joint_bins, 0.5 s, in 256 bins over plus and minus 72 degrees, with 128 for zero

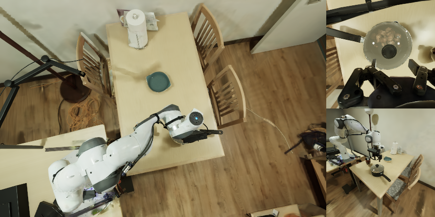R joints 11 37 -1 -85 1 123 -76, 700 132 220, 0 0 -100, -100 6 0, 81. Camera 509 37 1368, 7 22 -97, 96 -27 1

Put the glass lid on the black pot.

done
